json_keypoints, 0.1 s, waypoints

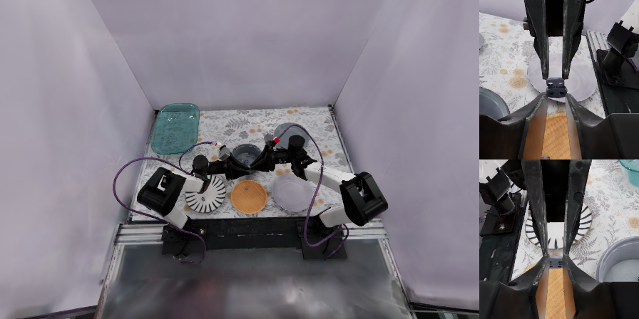R 230 -8 204, -3 100 -8, 97 2 -23, 15. L 223 16 178, 4 -100 9, -97 -2 22, 20. Camera -179 38 941, 51 1 -86, -2 -100 -2
{"right": {"points": [234.2, -128.0, 213.0, 213.0, -8.7, 207.6, 246.9, -8.1, 199.7]}, "left": {"points": [218.2, 135.2, 167.8, 202.8, 15.4, 183.0, 242.3, 16.1, 174.0]}}

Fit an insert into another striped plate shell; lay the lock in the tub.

{"right": {"points": [232.7, -128.2, 207.2, 218.6, -8.8, 200.5, 238.0, -8.5, 195.6]}, "left": {"points": [217.9, 135.6, 165.9, 212.2, 16.2, 180.1, 231.7, 16.4, 175.7]}}
